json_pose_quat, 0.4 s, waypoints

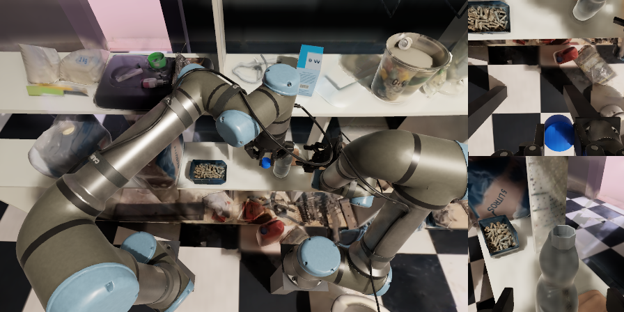R 431 -291 224, 43 80 -42, 88 -47 -1, 87. L 233 -114 492, -1 0 -100, 0 -100 0, 30. Camera -167 -36 1149, 53 3 -84, 3 -100 -1
{"right": {"position": [0.431, -0.291, 0.224], "rotation": [0.279, -0.723, -0.432, -0.461], "gripper": 0.087}, "left": {"position": [0.233, -0.114, 0.492], "rotation": [0.002, 1.000, 0.001, -0.003], "gripper": 0.030}}

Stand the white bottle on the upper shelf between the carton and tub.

{"right": {"position": [0.463, -0.237, 0.188]}, "left": {"position": [0.233, -0.113, 0.492], "rotation": [0.002, 1.000, 0.002, -0.003], "gripper": 0.000}}
